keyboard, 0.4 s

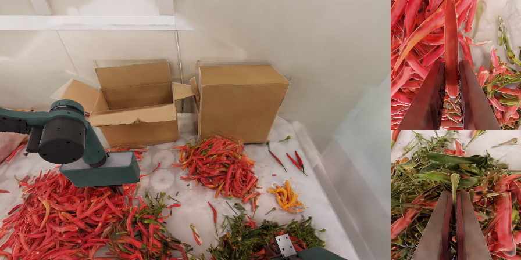R 166 493 98, -13 84 53, 98 0 22, 2. L -220 485 241, 0 100 -1, 100 0 7, 8. Base. Camera 559, -1 71 70, 100 1 0

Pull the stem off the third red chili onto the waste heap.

R> x2 L> a70 f7 w14 x5 B 0 0 0.1
